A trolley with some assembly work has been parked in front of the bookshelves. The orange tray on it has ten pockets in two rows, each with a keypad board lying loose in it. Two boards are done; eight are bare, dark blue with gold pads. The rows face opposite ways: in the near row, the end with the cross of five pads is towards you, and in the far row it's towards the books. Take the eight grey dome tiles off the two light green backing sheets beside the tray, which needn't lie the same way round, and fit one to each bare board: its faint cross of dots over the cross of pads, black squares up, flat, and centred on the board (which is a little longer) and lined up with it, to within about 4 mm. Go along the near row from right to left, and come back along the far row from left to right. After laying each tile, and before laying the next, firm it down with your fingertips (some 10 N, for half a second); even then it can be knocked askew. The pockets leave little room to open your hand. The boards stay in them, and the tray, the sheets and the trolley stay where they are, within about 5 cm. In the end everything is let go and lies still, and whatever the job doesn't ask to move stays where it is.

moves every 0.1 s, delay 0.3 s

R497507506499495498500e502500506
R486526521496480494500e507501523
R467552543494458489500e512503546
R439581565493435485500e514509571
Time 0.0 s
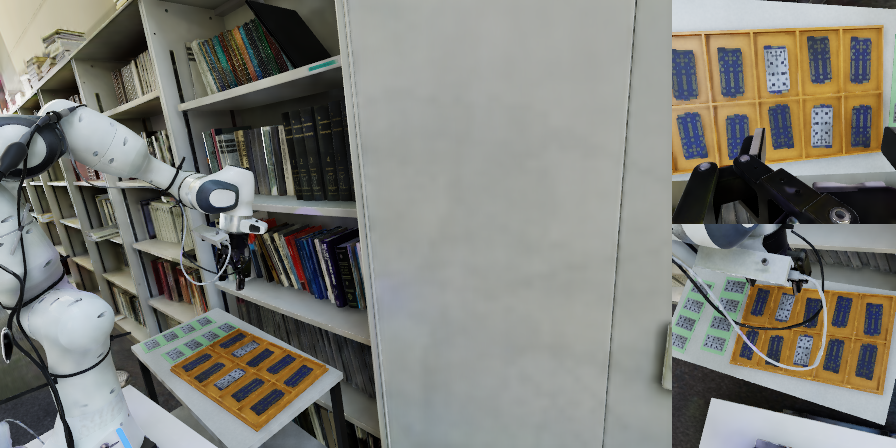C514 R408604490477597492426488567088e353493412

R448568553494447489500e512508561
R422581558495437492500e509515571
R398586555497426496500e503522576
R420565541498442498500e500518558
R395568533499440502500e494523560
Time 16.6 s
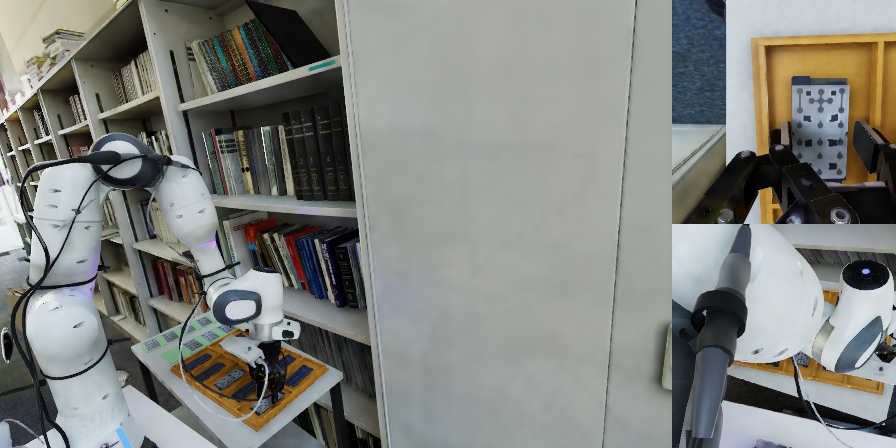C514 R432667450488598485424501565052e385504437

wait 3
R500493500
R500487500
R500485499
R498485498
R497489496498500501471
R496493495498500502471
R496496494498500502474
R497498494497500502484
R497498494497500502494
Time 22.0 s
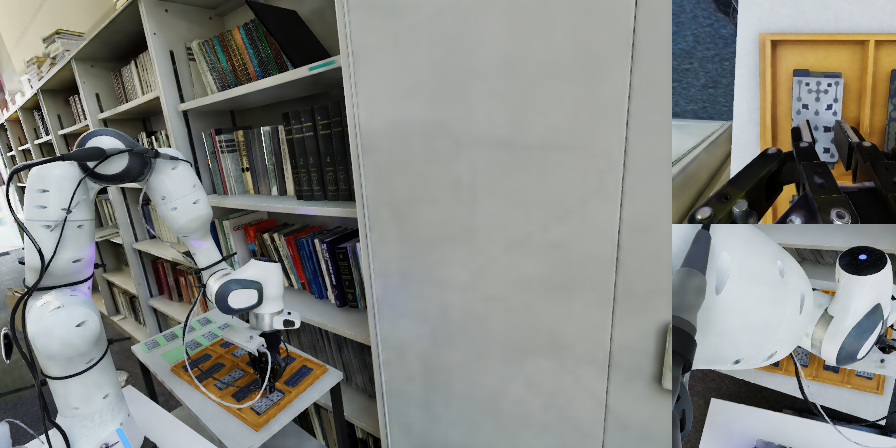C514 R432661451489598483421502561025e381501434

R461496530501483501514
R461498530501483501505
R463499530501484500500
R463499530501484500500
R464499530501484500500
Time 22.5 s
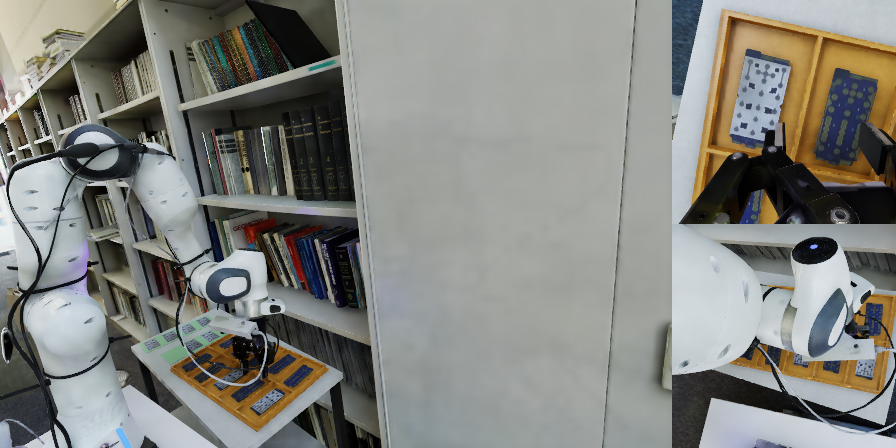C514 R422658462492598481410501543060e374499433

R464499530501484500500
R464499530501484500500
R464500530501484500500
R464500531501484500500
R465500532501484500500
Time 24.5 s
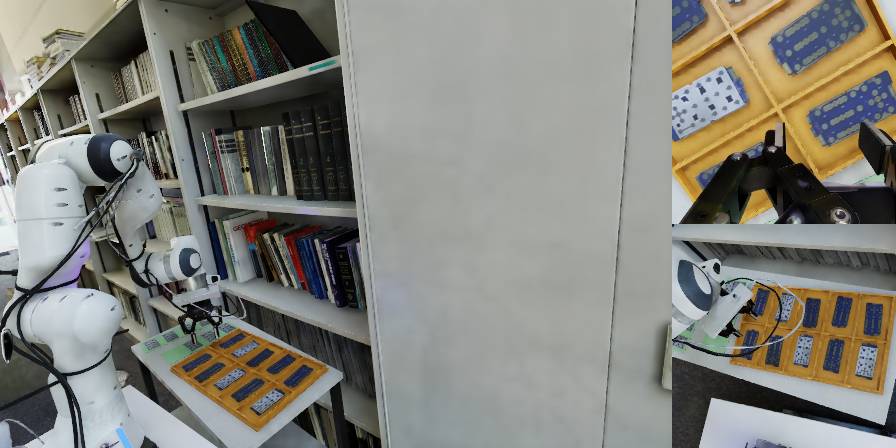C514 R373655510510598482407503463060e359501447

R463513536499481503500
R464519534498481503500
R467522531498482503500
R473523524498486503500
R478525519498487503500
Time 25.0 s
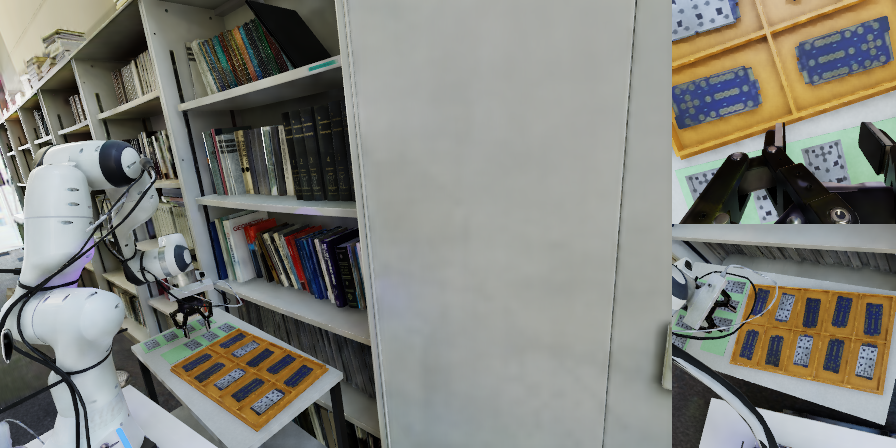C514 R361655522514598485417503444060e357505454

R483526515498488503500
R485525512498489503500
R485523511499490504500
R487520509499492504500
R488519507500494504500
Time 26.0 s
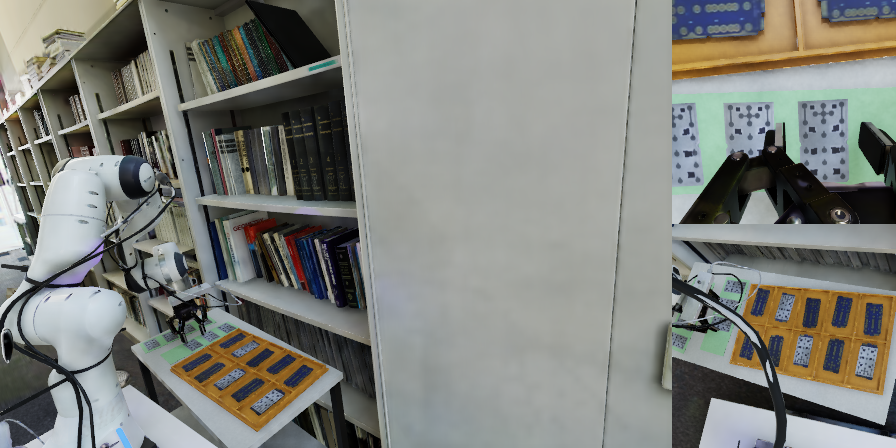C514 R353665531517597485430502429060e357513465

R491515505502497504500
R491513506502497504500
R490512505502497504500
R490511505502497504500
R490511505502497504500
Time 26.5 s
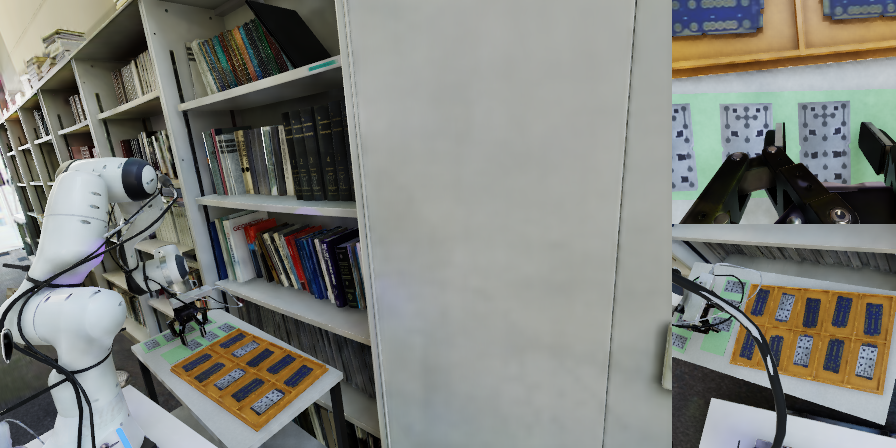C514 R353667531517597484430501428060e357514466

R490511505502497504500
R492510504501498503500
R495507502
R497503502
hold
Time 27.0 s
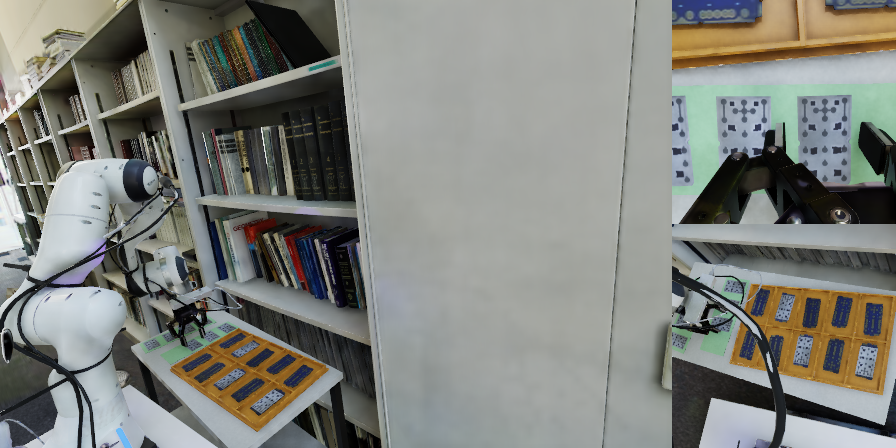C514 R352668532516598486431501427060e357515467

hold
hold
hold
hold
hold
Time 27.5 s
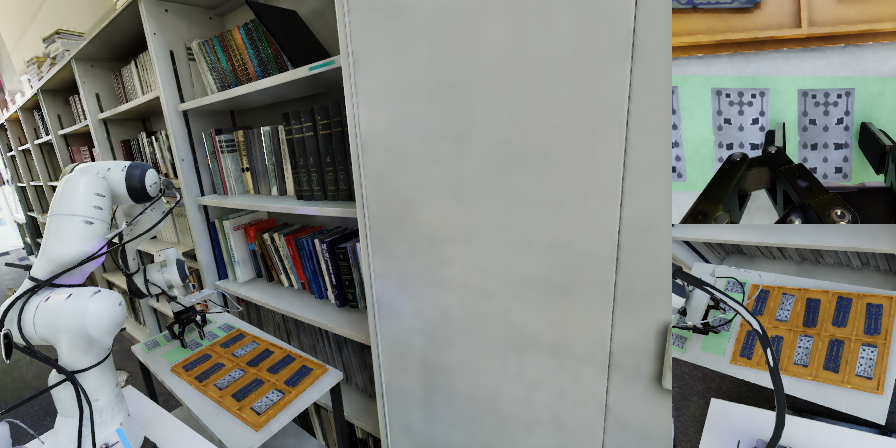C514 R351670533515598486432500427060e357516468

hold
hold
hold
hold
hold
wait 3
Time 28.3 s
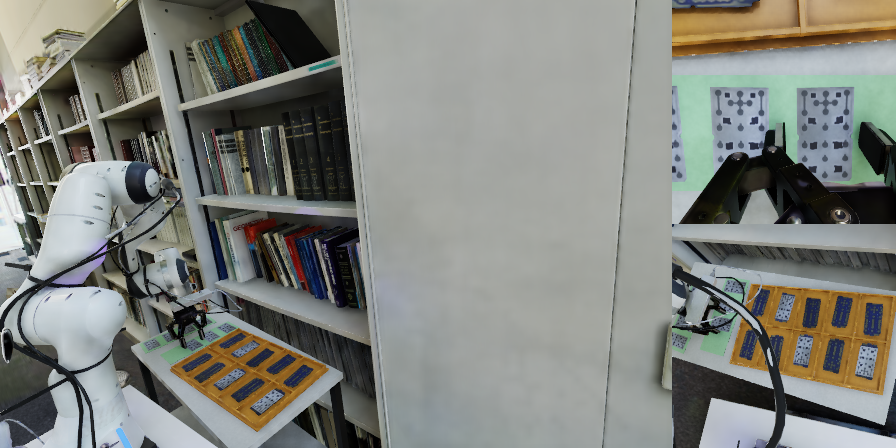C514 R351670533514598486432500427060e357516468

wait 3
R501499498500500500471
R501500498500500500471
R501500498500500500473
R500500498500500500483
R500500499500500500488
R500500500500500500488
R500500500500500500488
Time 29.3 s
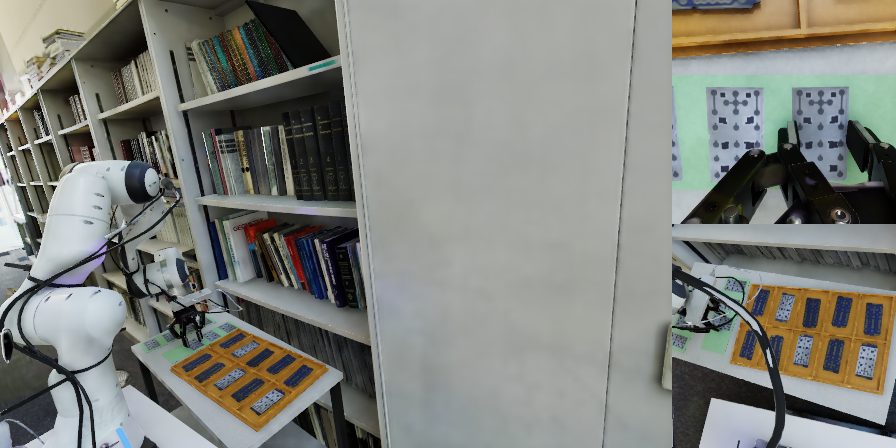C514 R351670532514598486432500427042e357516468

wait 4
R500490500
R500479500
R504471496500505500490
R508467491499511500490
R515470482499516500490
R521475475499518500490
R527484468499520500490
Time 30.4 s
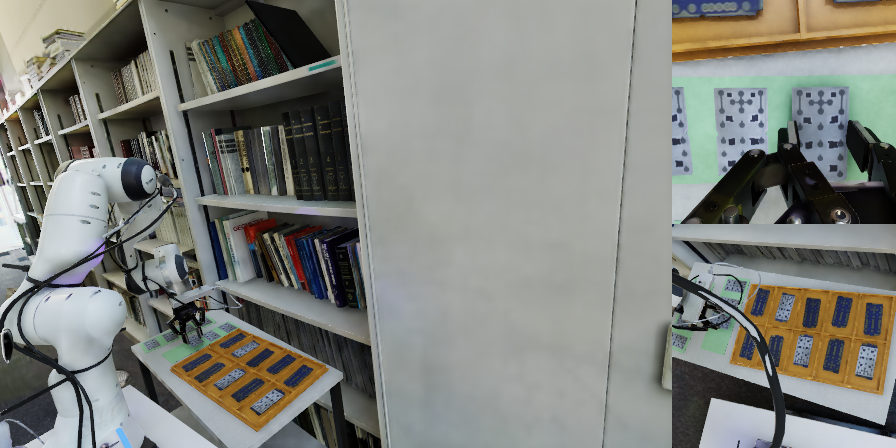C514 R351665533514598486430500429042e357513465

R530490465499521499490
R532494464500522499490
R532496465500522499490
R531497467501522499490
R531498469502522499490
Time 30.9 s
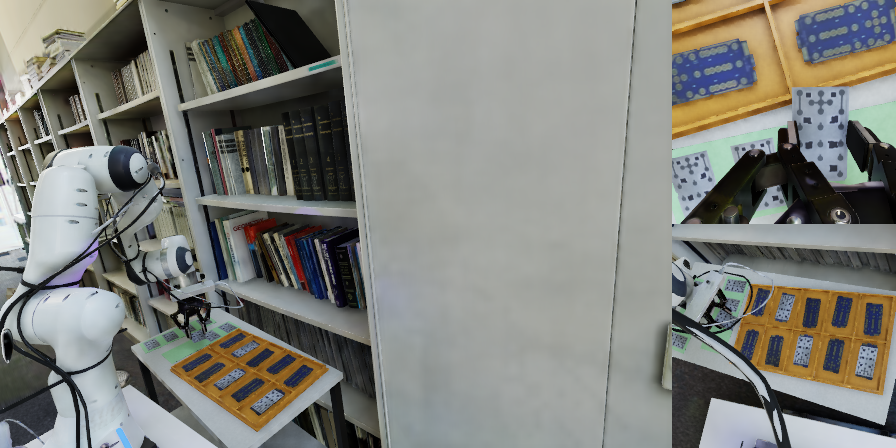C514 R360658524510598482416499445042e358507457

R531499470503522499490
R531499471503522499490
R531499471503521499490
R531499471502521499490
R531499472502521499490
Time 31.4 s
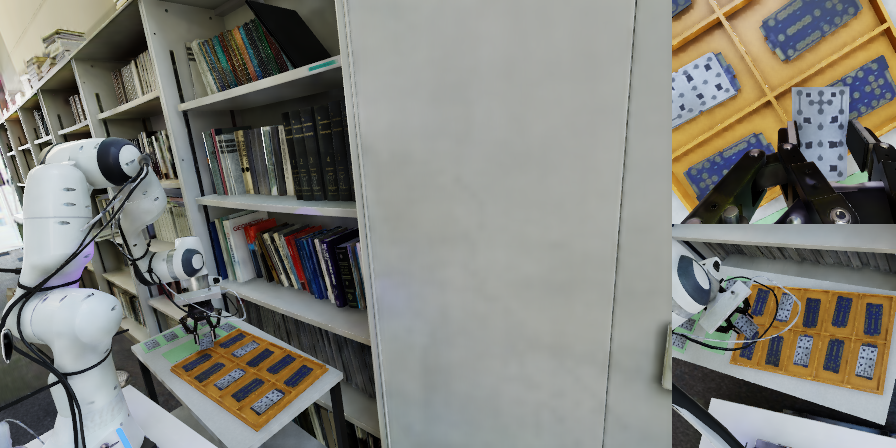C514 R373657510506598479405499468042e361503450

R531499472502522499490
R532499472503522499490
R532499472503522498490
R532499472502522498490
R532499472502522498490
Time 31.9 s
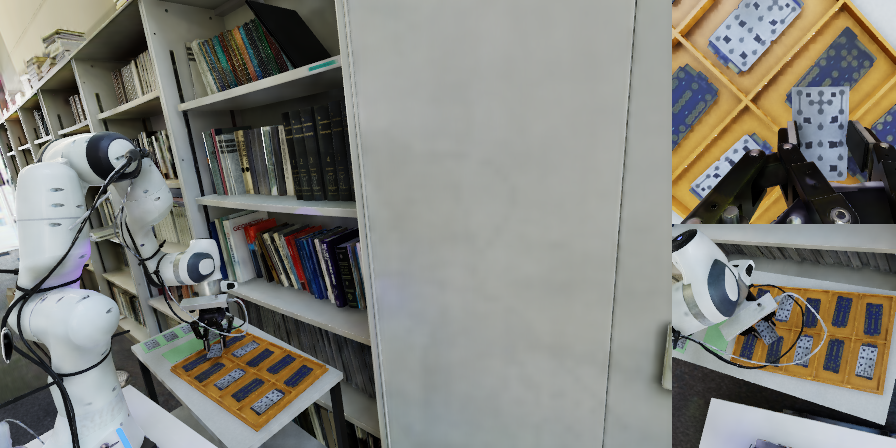C514 R384657499501597478401499490042e363501445

R532499473502522498490
R533499473502521498490
R533499473502521498490
R533499473501521498490
R534500473501522498490
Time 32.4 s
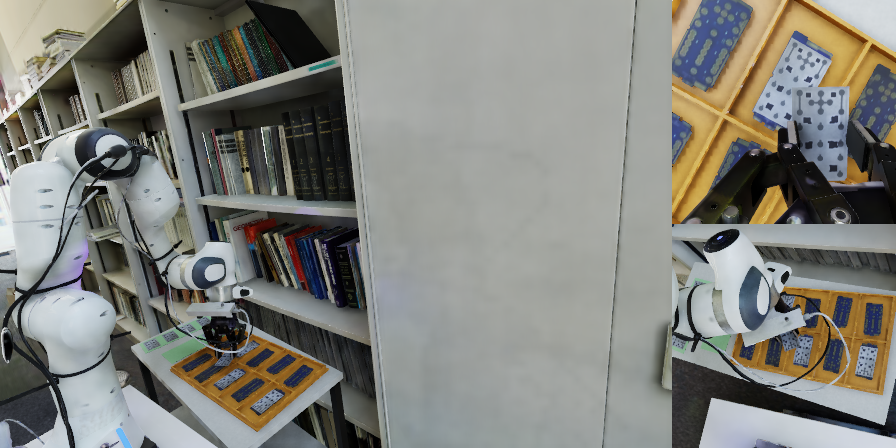C514 R397657486495598479402499518042e366499440

R532501475501521498490
R525501482501516498490
R521504486501514498490
R518506489501513498490
R517507490501513498490
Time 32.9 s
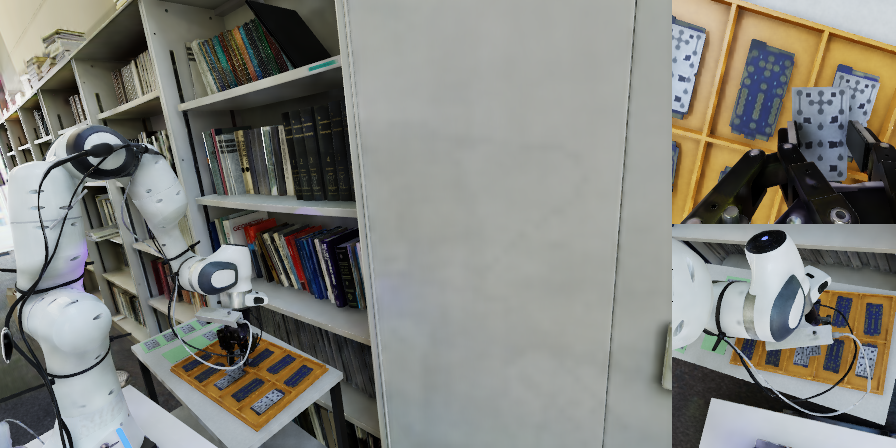C514 R408657474490598480409499541042e370499437

R517508490501511498490
R514508494500508498490
R512510496500508498490
R511511498500508498490
R511512498500509498490
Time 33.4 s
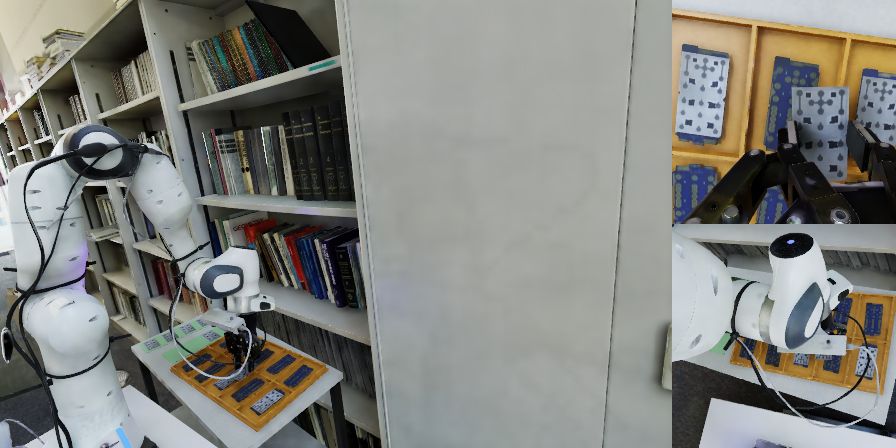C514 R414658469488598483415499553042e372499435

R512513497500509498490
R512513497500509499490
R512512497500509499490
R511510499500507499490
R510508501500505498490
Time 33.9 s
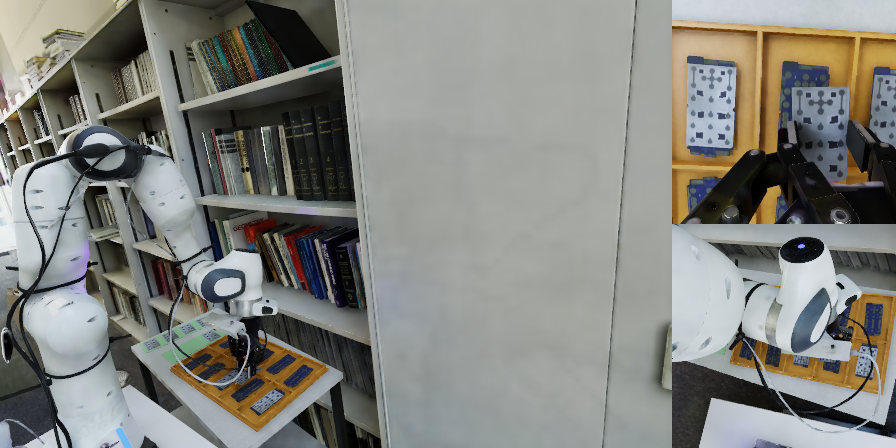C514 R415659467487598484419499558042e373499436

R510507503500503498490
R509506504499503498490
R508506503499503498490
R508506503499503498490
R508506503
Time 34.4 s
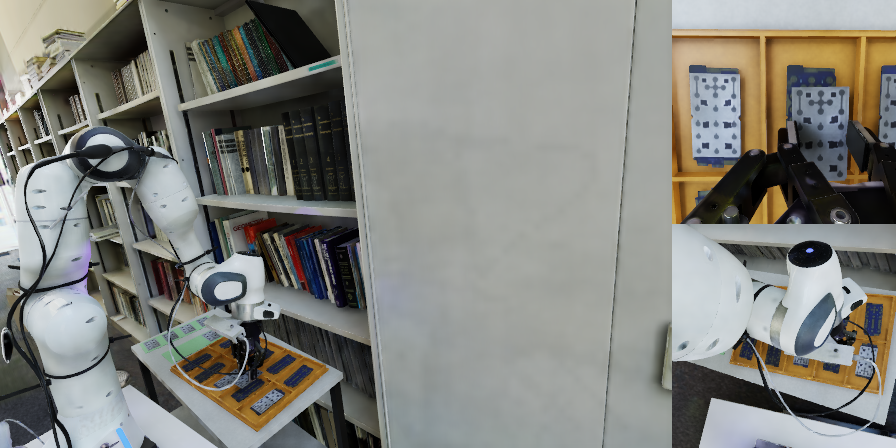C514 R416661466486598485422499563042e375500437

R506505502
R504503501
R502501500
hold
hold
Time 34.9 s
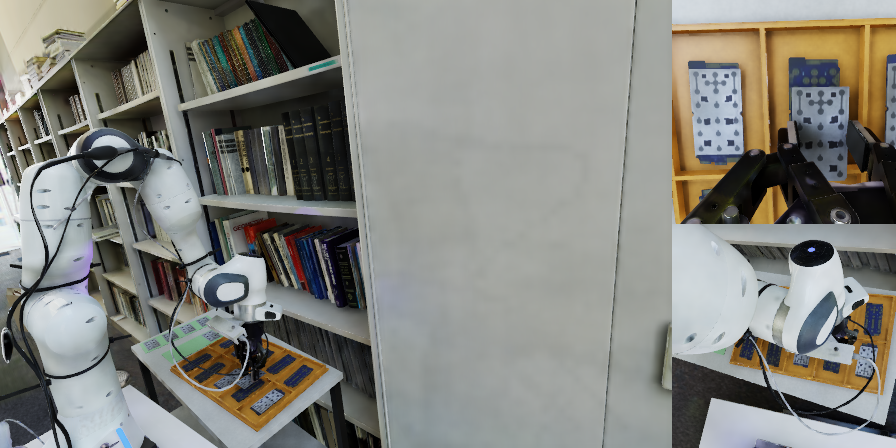C514 R418662467487598485424500565042e376501438

R499498500
R499498500
R499498500
R499498500
R499498500
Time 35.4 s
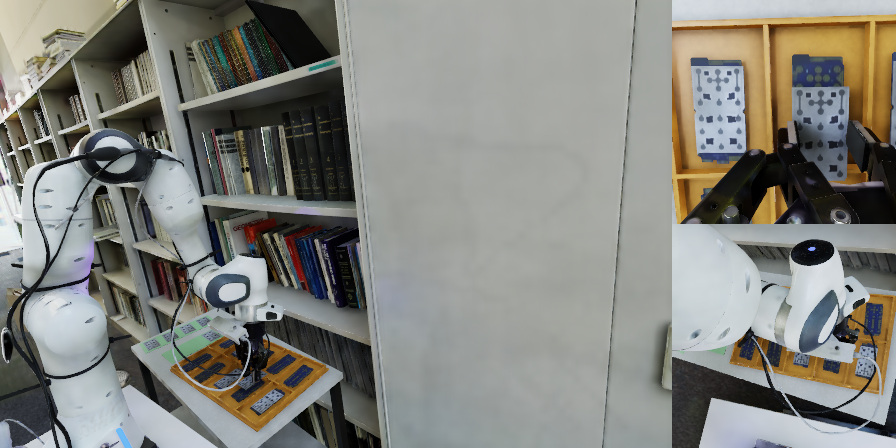C514 R418663466487598484424501565042e377501439

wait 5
R498499499
R498500498
R498500498
R498500498
hold
hold
hold
hold
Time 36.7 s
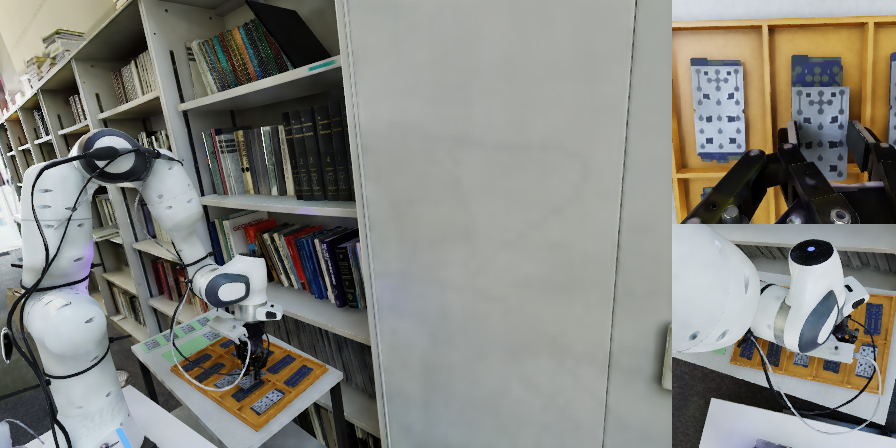C514 R418662467487598484424501565042e376501438

hold
R497502496
R494504493500501500490
R494504493
R495505494
R496506495
R496507496
R497506497
R499507499
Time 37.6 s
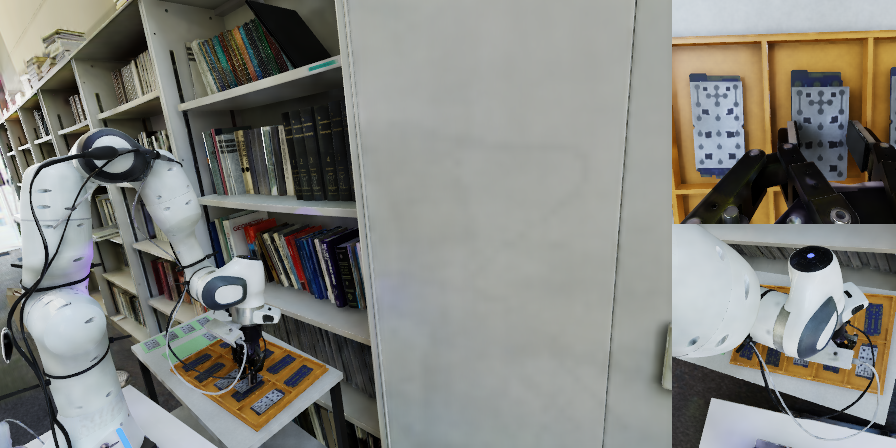C514 R416663464487598484424501565042e376501438

R500509500
R500509501
R501510501
R501510501
R502510501
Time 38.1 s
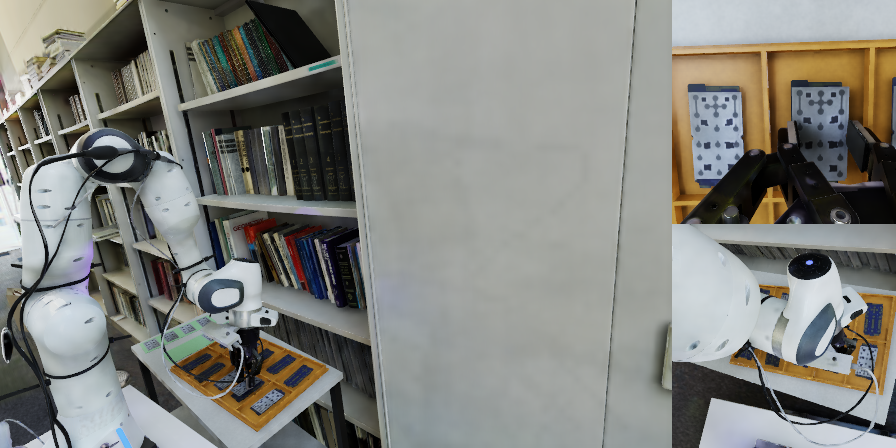C514 R415664463487598484424501565042e376501438

R502509502
R502508502
R502507502
R502507502
R502506502
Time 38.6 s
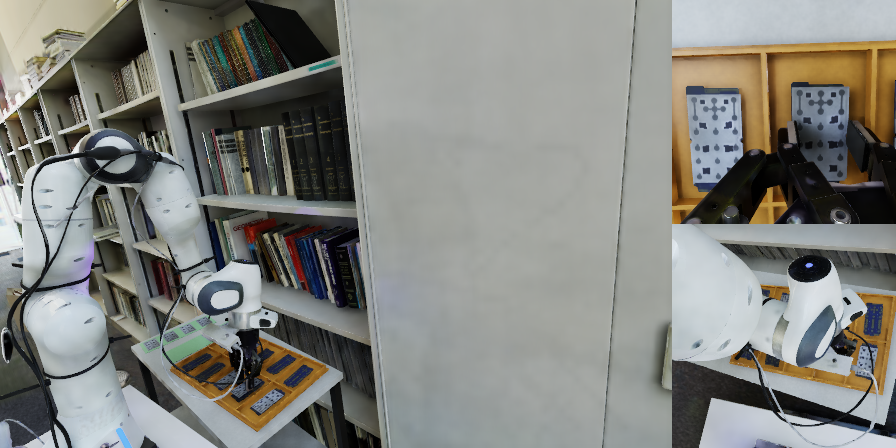C514 R414665462487598484424501565042e377501439

R501505502
R501503503
R502501503
R502500502
hold
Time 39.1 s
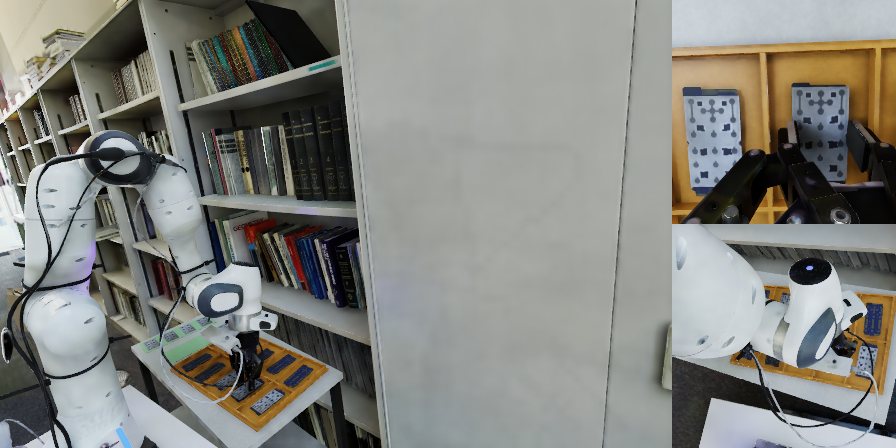C514 R414667462488598484425501566042e378502440

hold
hold
hold
hold
hold
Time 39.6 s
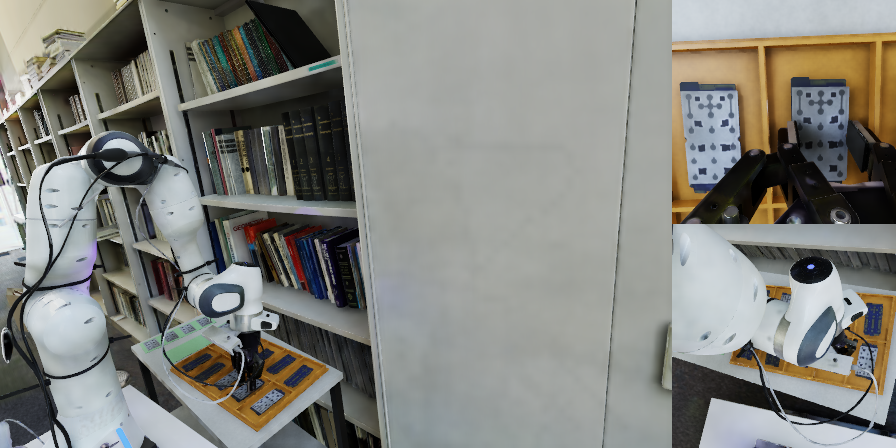C514 R415667463488598484425501566042e379503440

hold
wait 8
R499499499500501500514
R499499499500501500510
R499499499500500500510
hold
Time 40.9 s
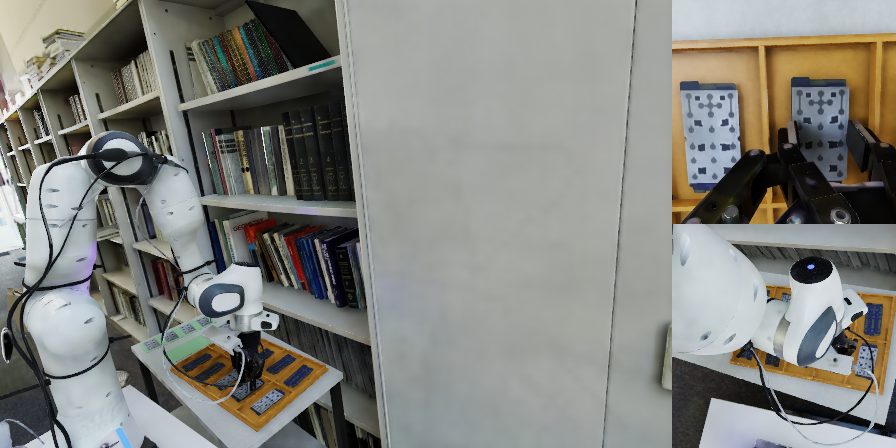C514 R415667463488598484424501565042e379503440

hold
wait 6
R501492500
R501487500
R501485500
R500485500
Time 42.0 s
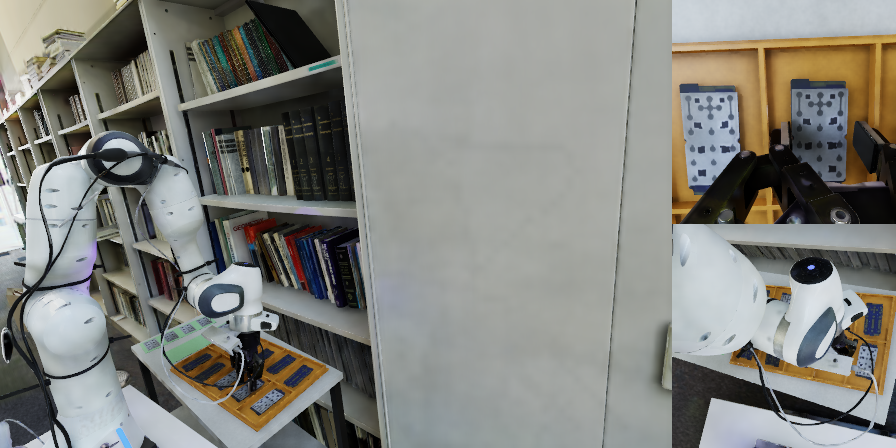C514 R415667463487598485425501566052e378502440

R499490499499500500471
R499494499499499500471
R499497498499499500474
R499499498499499500484
R499500499499499500494
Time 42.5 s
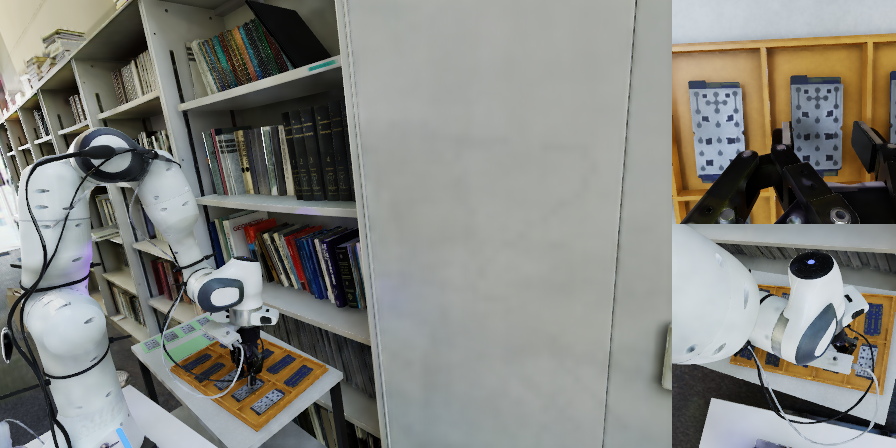C514 R415663463487598486425500566045e376500437

hold
hold
hold
hold
hold
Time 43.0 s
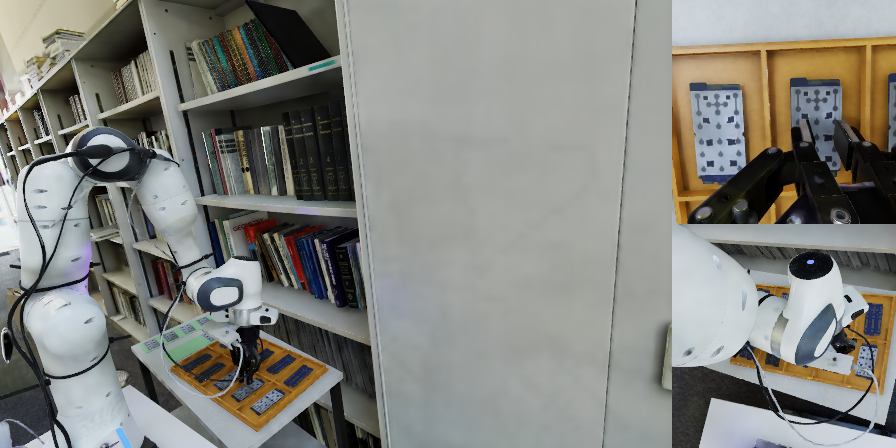C514 R415663463487598485425500566024e375500436

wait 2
R502505502
R503510503
R503514503
R504518503
R503520503
R503520503
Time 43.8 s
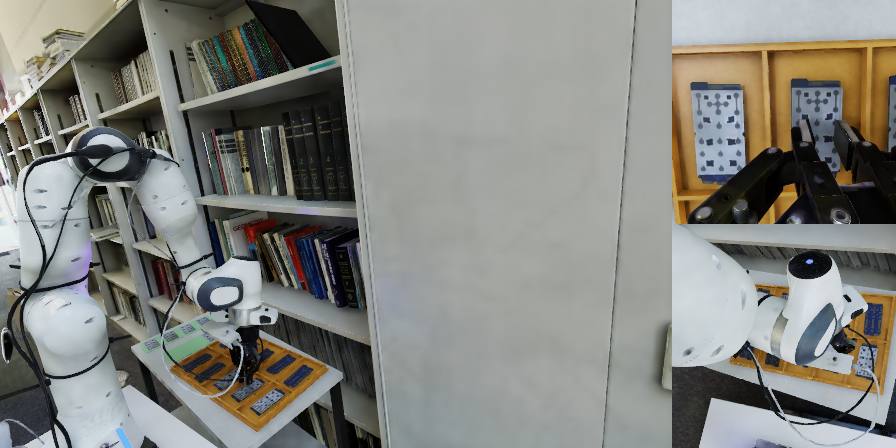C514 R415663463487598485424500565024e375500437

R503519504
R503519504
R502519504
R502518505
R502516505
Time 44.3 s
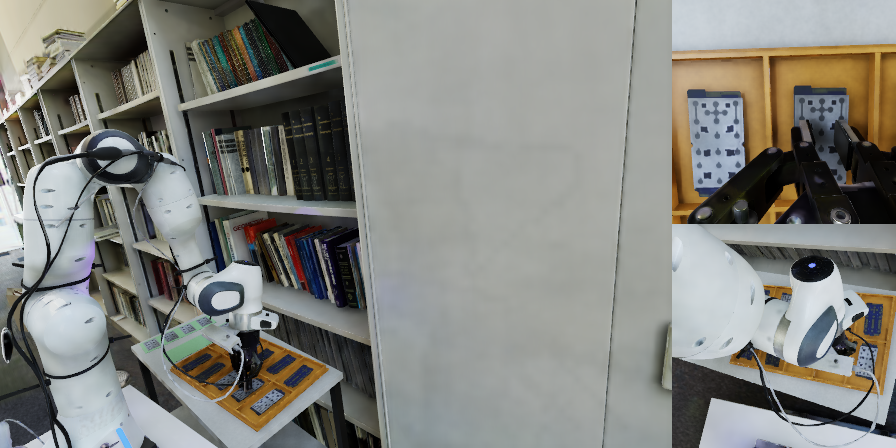C514 R414666461486598483424501565024e377502439

R502516505
R502516505
R502516505
R502516505
R502516505
R502516505
R502516505
R502516505
R502516505
R502516505
R502516505
R502516505
R502516505
R501518505
R501520504
R501520504
R501520504
R501520504
R501520504
R501520504
R501520504
R501520504
R501520504
R501520504
R501520504
R501520504
R501520504
R502506506
R503493507
R503486507
R502480506
R497477509501495499500
R493477511500490500500
R486481519500485500536
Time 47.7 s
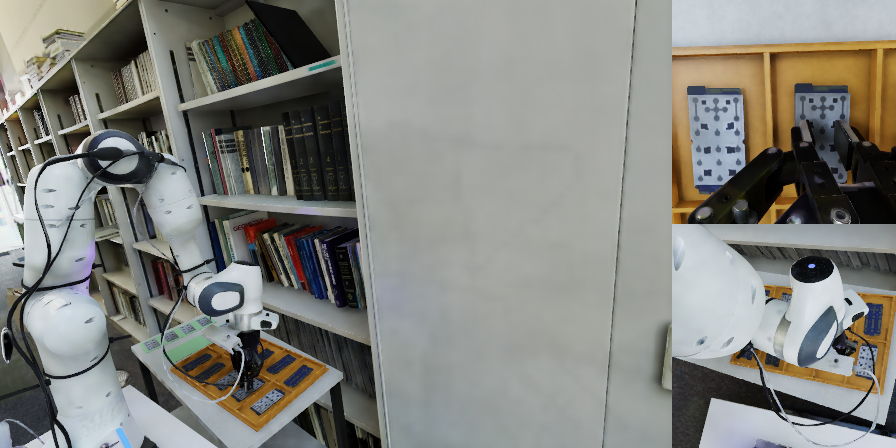C514 R415665462487598484424501565024e377502439

R480485525500483500536
R476490532501482500534
R473494536501481500524
R473498538501480500514
R474500539500480501505
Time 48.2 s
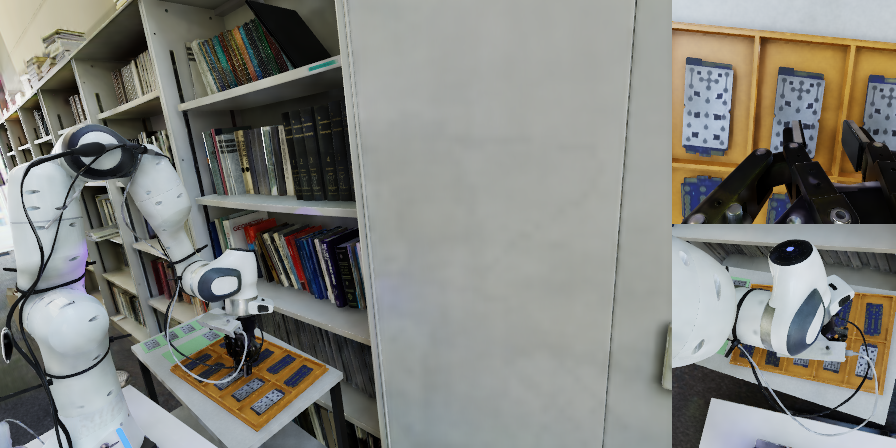C514 R412658468490598482415501553040e371498435

R475501540500480501500
R476502541500480501500
R476504542500479501500
R475506542499479502500
R475508542499479502500
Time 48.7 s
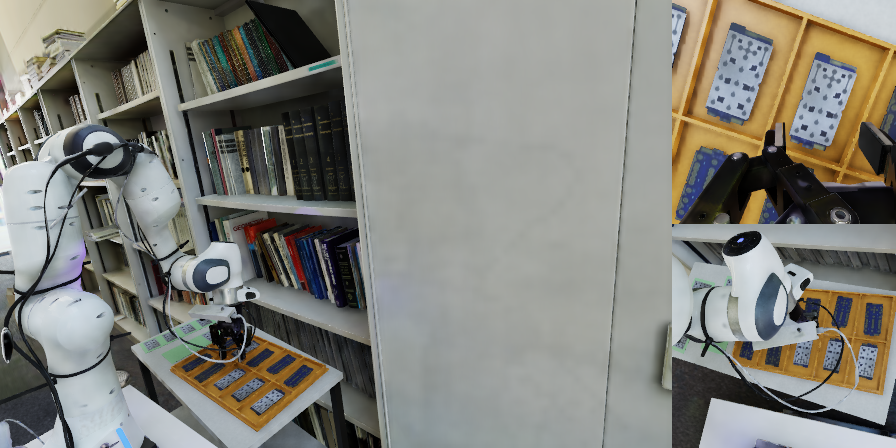C514 R402656482495598481405502532060e366498437

R475509543499479502500
R475509544499479502500
R475509544499479502500
R474509544499479502500
R473510544499479503500
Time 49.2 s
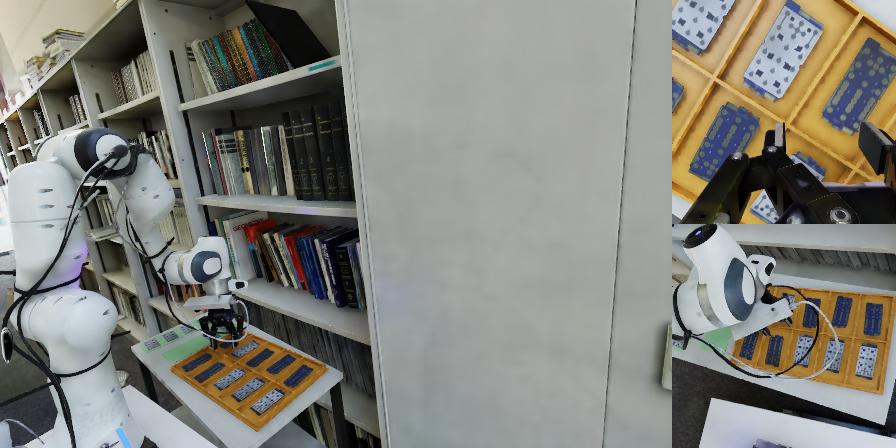C514 R392655496501598480400502507060e364499441

R473510545499479503500
R472511545499479503500
R472511545499479502500
R471511545499479502500
R471511545499479503500
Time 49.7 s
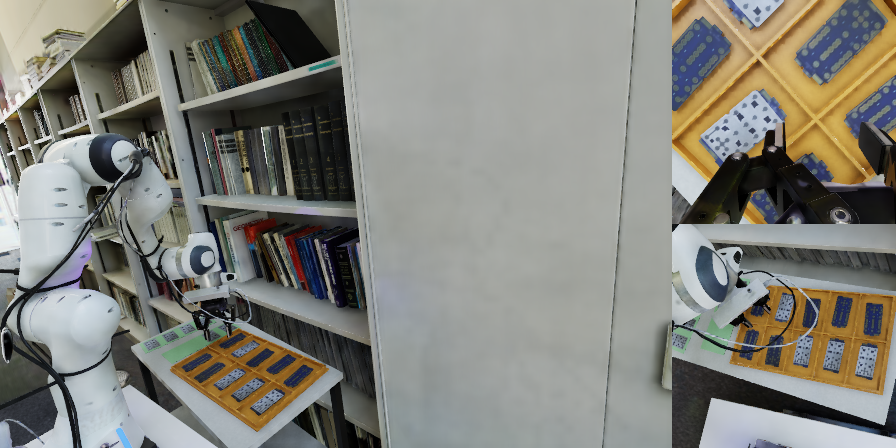C514 R384654509505598481401502485060e363501447

R470512546498479503500
R470514546498479503500
R470516546498479503500
R470522544498479503500
R472526540498480503500
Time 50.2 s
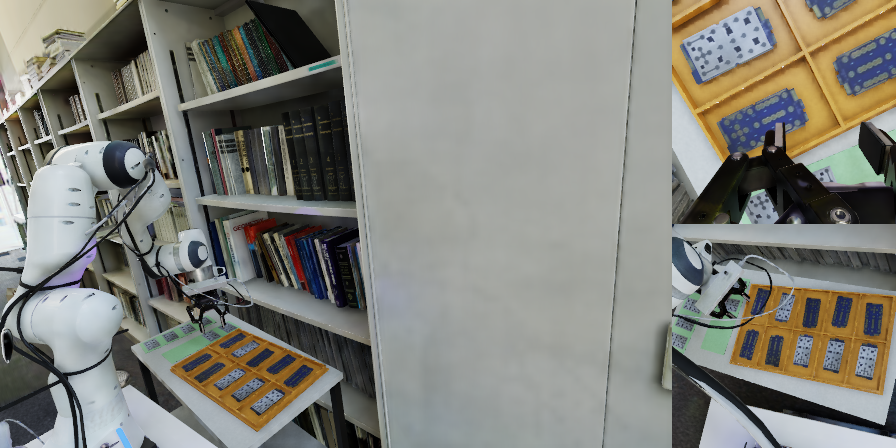C514 R375654524511598483408503461060e361505454

R477527532499484503500
R481529526499486504500
R484529521499487504500
R486528518499488504500
R486527516499490504500
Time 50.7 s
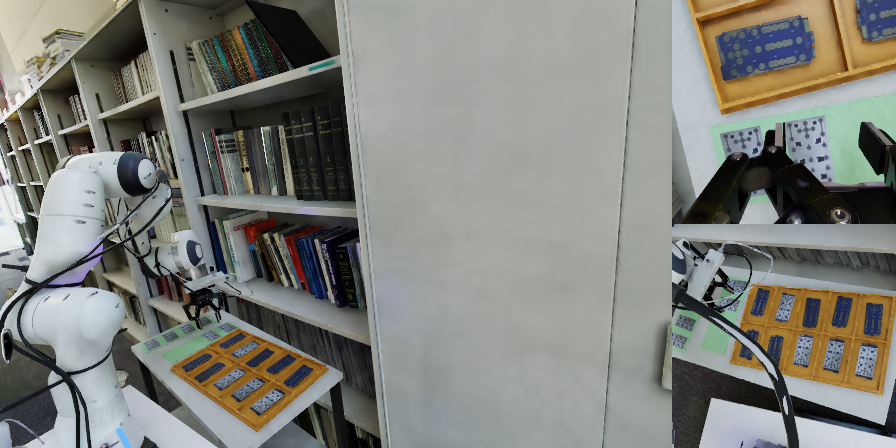C514 R366657538515598485420503439060e360511463

R486524514500492504500
R487523512500494504500
R488522510500495504500
R489522509501496504500
R489521508501497504500
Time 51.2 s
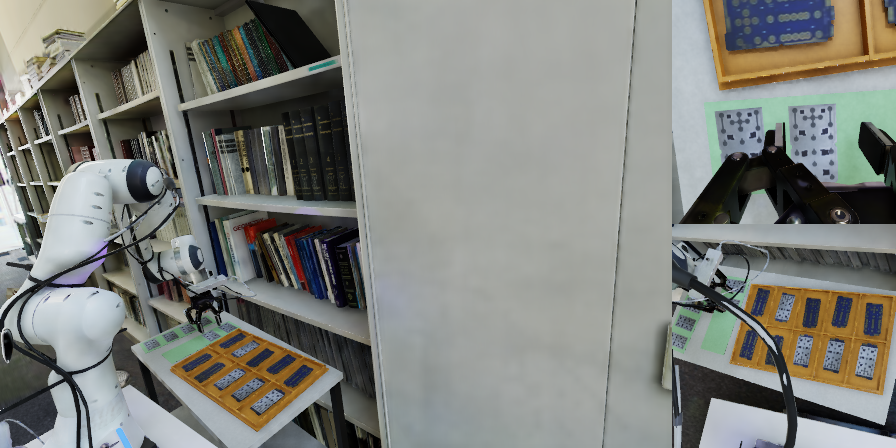C514 R365662541517597485427502432060e360515467

R489521508501498504500
R489519508502498504500
R489518509502498504500
R489517509502498503500
R489516509502498503500
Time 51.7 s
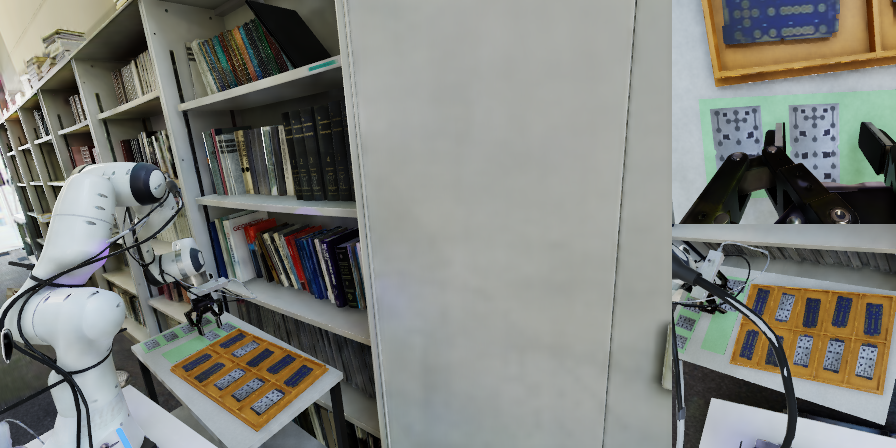C514 R365665541517597484428501430060e361517469

R489515509502498504500
R490515508502499504500
R491514508502499504500
R491513506502499503500
R493510504501499503500
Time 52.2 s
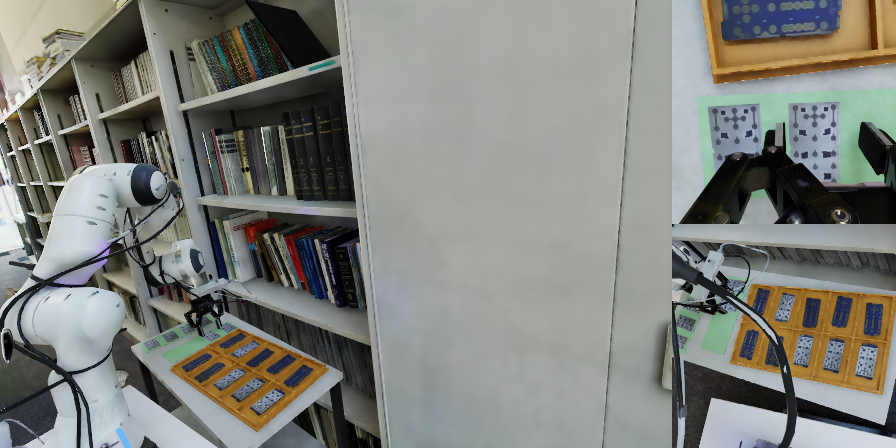C514 R364666542517597484429501430060e361518470

R495505503
R497500502
R498498501
R499497499
R500498498
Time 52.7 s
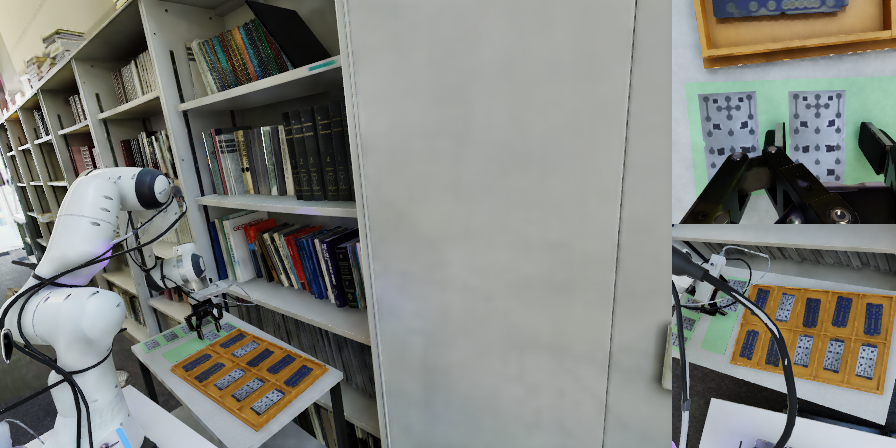C514 R362670544515598486430500429060e361521472

R500498497
R500498497
R500498497
R500498497
R500498497
R500498497
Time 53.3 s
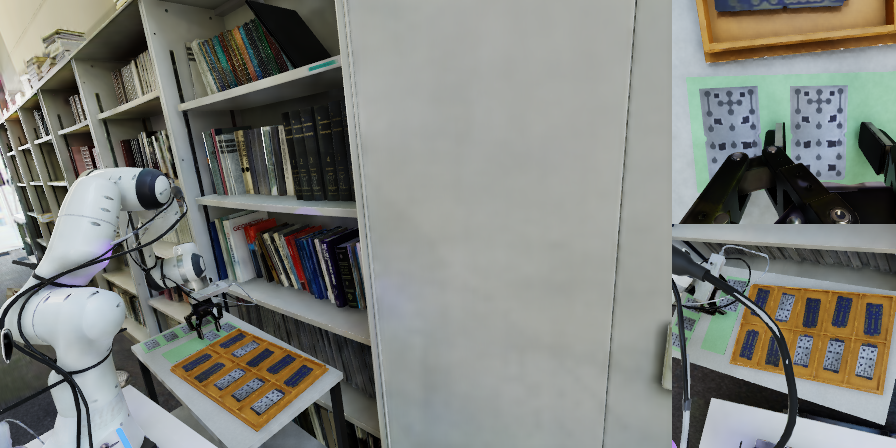C514 R362670544514598486430500429060e361521472

R500498497
R500498497
R500498498
R501498498
R501499499
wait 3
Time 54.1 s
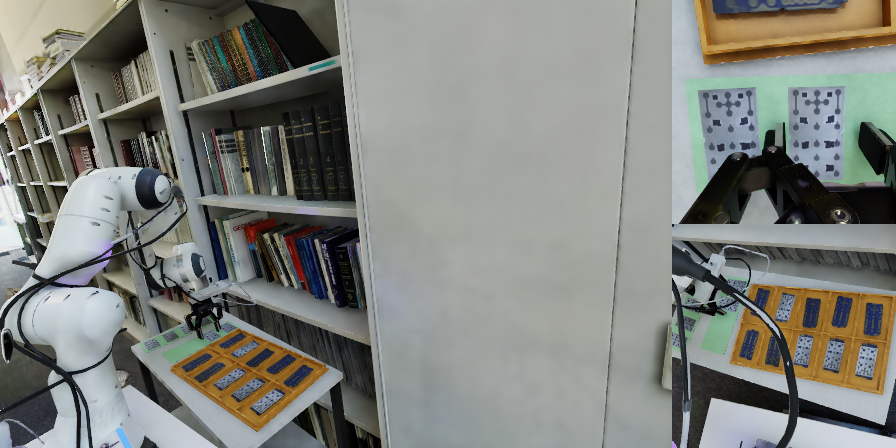C514 R362670544514598486430500429060e362521472

R502500501
R503500502
R503500502
R502500502
R501500503
R501500503
R501500503
R501500503
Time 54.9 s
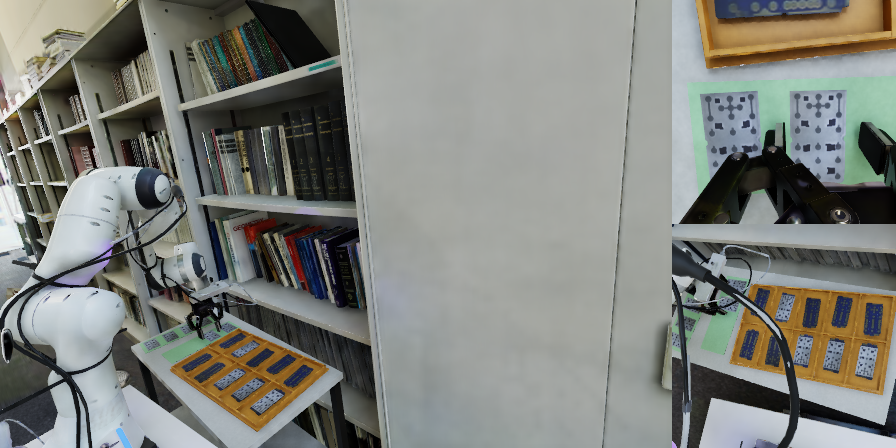C514 R362669544514598486430500429060e362520472

R501500502
hold
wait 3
R500504500
R500506500
R500508501
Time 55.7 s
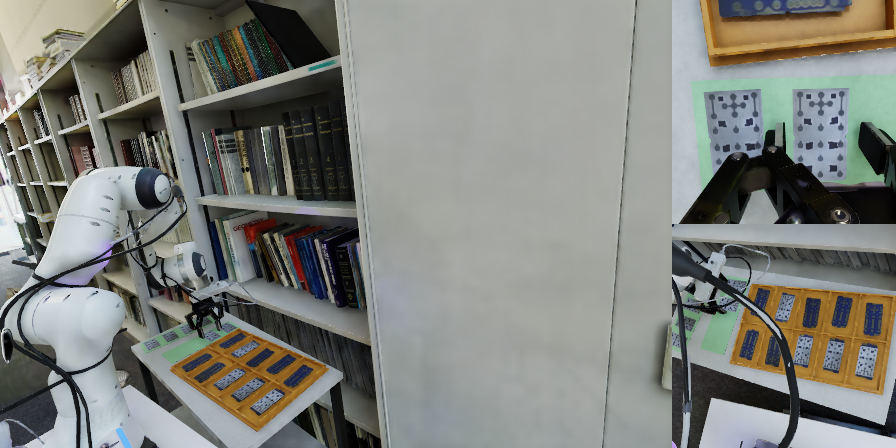C514 R363669544514598486430500429060e362520472

R500510501
R500511502
R500512502
R501512503
R501514503
R501507502
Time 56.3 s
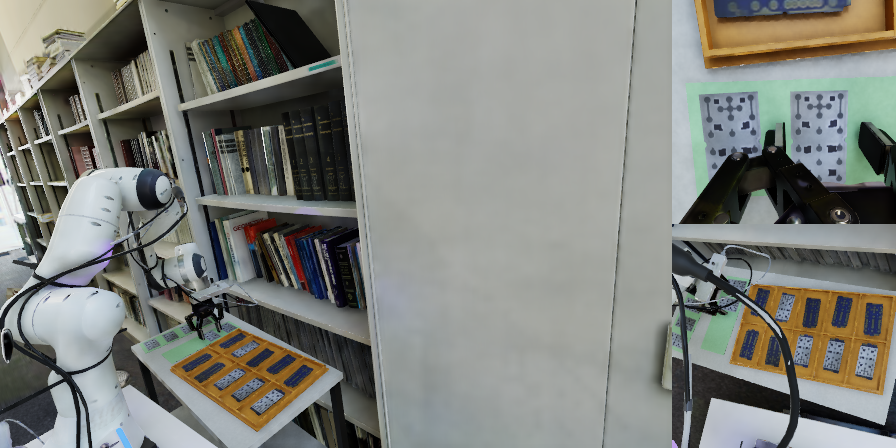C514 R362670544513598485429499429060e362521472

R500501502
R500501502500499499471
R500501502500499499471
R500502501500499499473
R500503499500499499483
R499504498500499499488
R499504498500499499488
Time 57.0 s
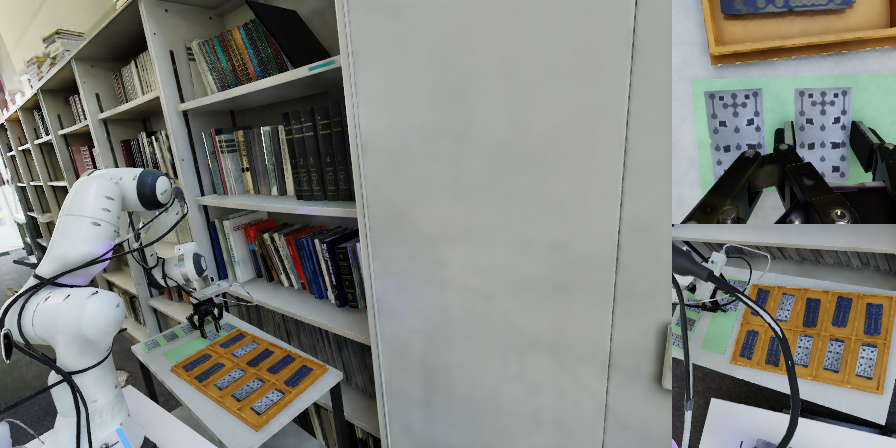C514 R363670545514598486430499429045e362521473

R499504498500499499488
R500504498
R500504498
R500504498
R500504498
